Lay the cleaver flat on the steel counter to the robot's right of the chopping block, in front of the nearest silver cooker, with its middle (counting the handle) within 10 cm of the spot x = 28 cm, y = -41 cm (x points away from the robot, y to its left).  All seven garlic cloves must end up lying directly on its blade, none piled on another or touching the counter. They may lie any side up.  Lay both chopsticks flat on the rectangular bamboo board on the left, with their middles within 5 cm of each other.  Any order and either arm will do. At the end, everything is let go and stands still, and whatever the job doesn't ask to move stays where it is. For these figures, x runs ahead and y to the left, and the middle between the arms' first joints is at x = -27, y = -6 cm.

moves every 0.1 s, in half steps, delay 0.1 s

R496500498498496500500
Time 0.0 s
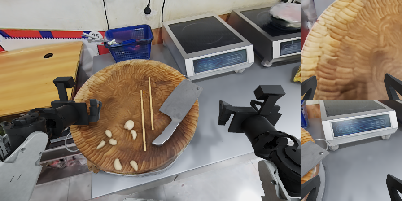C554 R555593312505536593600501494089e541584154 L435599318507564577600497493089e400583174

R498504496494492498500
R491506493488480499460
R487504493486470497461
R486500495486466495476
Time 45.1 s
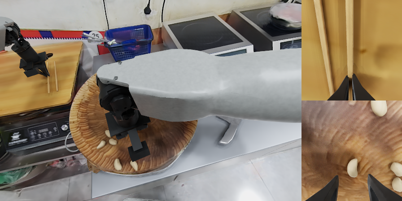C554 R475604293497600504407499464039e583544277 L363613372500600501410500457005e356519271

R500524496 L500520498
R498512500500500500488 L500514498
R498508502500500500488 L502510498
R496504502500500502473e497516490 L502508496498500500514
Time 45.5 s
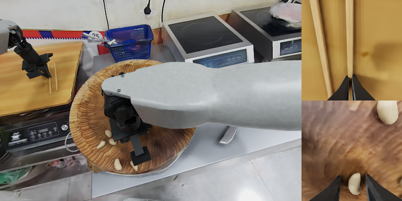C554 R475609293499600504406500465027e583547275 L363616373500600501410500457005e357521271

R494502502500500502479e497516488 L502508496498500500514
R498506494498500502492 L502506498500500500512
L506506500
R498488498 L506498500
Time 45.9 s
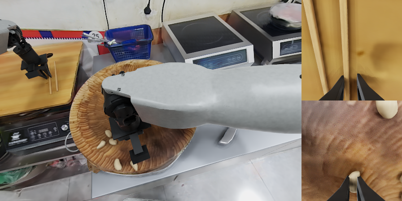C554 R475609293498600504406499466009e583548274 L362616372499600500410499457017e357521272

R500472498 L506492500
R502458504 L502472498
R502450504 L502454500
R505464512 L496446502
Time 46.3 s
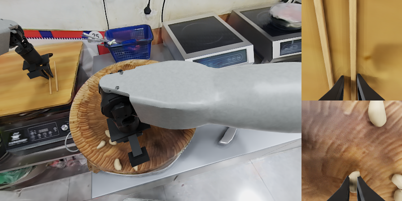C554 R474606291498600502407499465009e583548275 L365615371500600499409499458017e357520271

R505482510 L492446505
R506496506e503482512 L494454504
R506498504e503482512 L496466500
R507494508 L500474500
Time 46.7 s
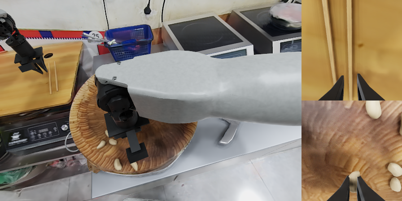C554 R475604291498600502407499464009e583545276 L363605371499600500410499457017e354516269

R505490512 L500478502
R504498504 L502480502
L502480504
L500480502
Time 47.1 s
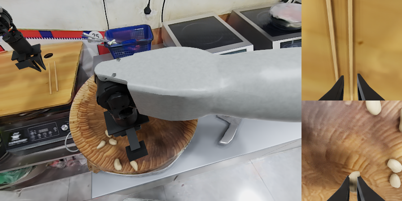C554 R474602293497600504406499465009e583544277 L364602372500600500410499457017e353515269

L498478502
L500482502
L500488502
L500494500
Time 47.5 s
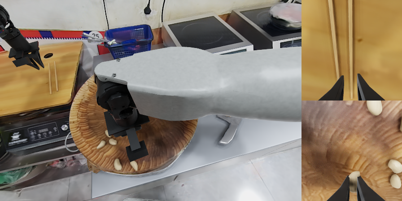C554 R474602293497600504406499465009e583544277 L364600372499600500410499457018e352514269

hold
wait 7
R510500501500502500500
R518500505
R543500513500508498500
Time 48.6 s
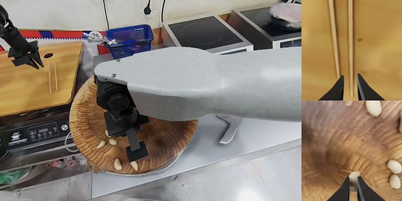C554 R474602293497600504406499465009e585544276 L364599372500600500410500457018e352514268

R564502523500514498500
R578502526500516498500
R580500528500516498500
R580500526500516498500
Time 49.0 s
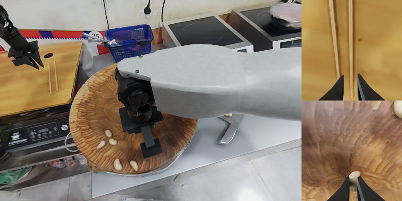C554 R487602296499600503404500473009e593541273 L364599372500600500410500457018e352514268

R578500526500514498500
R578500526498514500500
R578500526498516500500
R580498526500516498500
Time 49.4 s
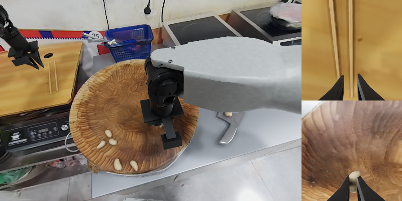C554 R498602300499600502402499481009e603538268 L364599372500600500410500457018e352514268

R580500524500516498500
R578500524500514498500
R580500524500514498500
R580498524500516498500
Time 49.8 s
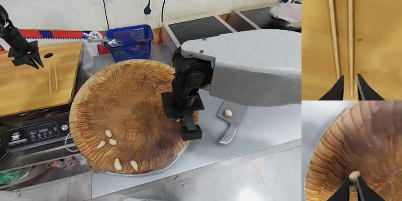C554 R514602305500600502400500492009e613534261 L364599372500600500410500457018e352514268

R582498526500516498500
R580500526500516500500
R582502526498516500500
R584504526498516498500
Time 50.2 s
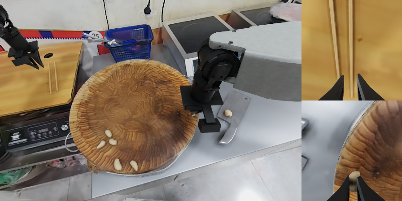C554 R525601308499600502400499500009e619530256 L364599372500600500410500457018e352514268

R582508526500516498500
R578512524500514498500
R580516522500514498500
R580524522498516498500
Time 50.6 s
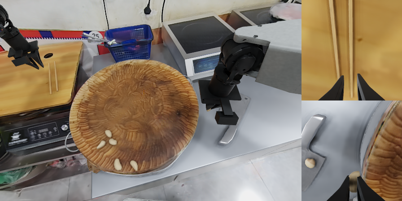C554 R540603313500600501401500510009e625527249 L364599372500600500410500457018e352514268

R578526522498516498500e518504467
R576534519498516498500e514508467
R571544509498514498500
R573550509498514496500
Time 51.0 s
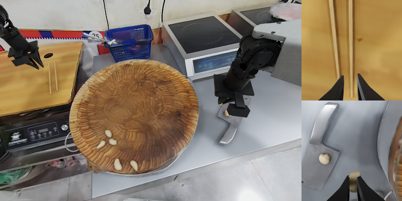C554 R553607319499600501402499521009e628527245 L364599372500600500410500457018e352514268

R573548511498514498500
R569546515498510498500
R571546515498506498500
R571546515
